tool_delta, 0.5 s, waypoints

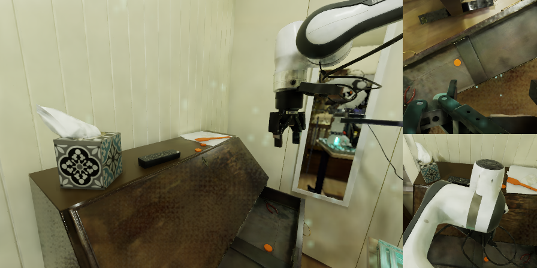R 276 130 485, 8 99 -12, -86 1 -50, 88. Camera 634, 1 22 98, 100 -6 0

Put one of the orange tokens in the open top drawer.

R443517497500497493500
